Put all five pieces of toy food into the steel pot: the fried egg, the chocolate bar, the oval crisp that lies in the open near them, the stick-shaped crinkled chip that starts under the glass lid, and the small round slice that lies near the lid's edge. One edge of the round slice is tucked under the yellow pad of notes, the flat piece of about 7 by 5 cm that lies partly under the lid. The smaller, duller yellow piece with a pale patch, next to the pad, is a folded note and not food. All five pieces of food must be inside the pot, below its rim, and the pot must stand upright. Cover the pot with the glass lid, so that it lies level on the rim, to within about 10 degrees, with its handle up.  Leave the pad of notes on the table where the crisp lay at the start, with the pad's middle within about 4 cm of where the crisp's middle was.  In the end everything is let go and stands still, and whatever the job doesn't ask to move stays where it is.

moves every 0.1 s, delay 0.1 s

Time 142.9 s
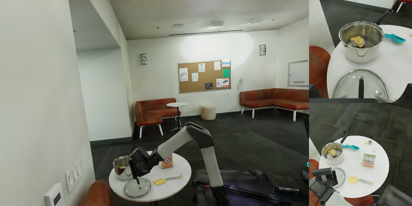C507 R461633458454548575585498553052

R502511496
R502512496
R502513496
R501512496
R500510497
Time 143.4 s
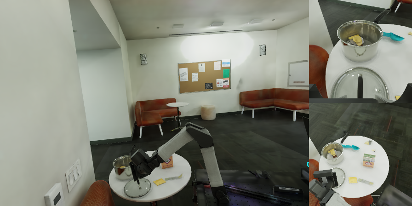C507 R462635457455548576586498552052

R498507498
R498506498
R499507498
R499507498
R499507498
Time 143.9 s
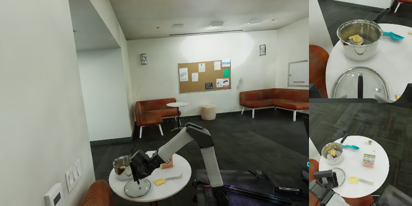C507 R462635457455547576586499551052

R499507499
R500507500
R500505500
R500502500
hold
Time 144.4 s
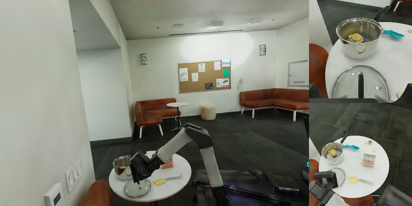C507 R462637457456548576586499550052

hold
R495497509499501500482
R490495518498502501482
R485497525497501500492
R483499528496500499509
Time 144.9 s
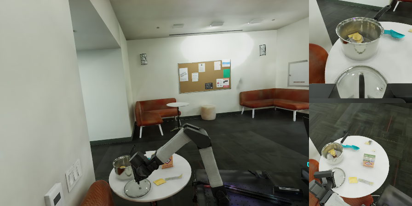C507 R461638458457548576587499549031

R486503526495498498500
R488508520495497496500
R493507510496496495500
R495506506496495495500
R496506504496495495500
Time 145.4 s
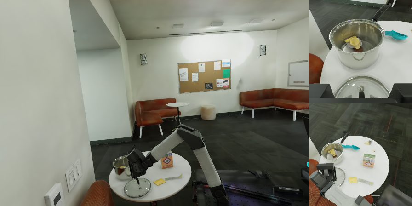C507 R456640467459551576589502546034

R499507504497496495500
R501509504497497494500
R504510502497497494500
R504508501498497494500
R503507501498497495500
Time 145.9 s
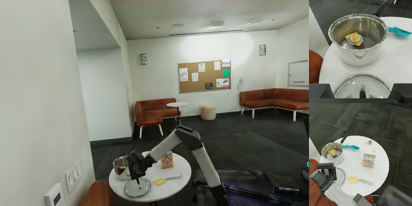C507 R455643467459553574588502547034

R503507501498497496500
R503508500498497495500
R503509499497496495500
R503509499498496495500
R503508499498496495500
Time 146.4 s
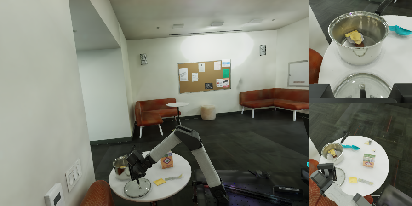C507 R455644467459554573588502548034

R504506499498497495500
R504506500498497495500
R504506500498497495500
R504506500498497495500
R504506500498497495500
R504504500499498496500
R503502501499498497500
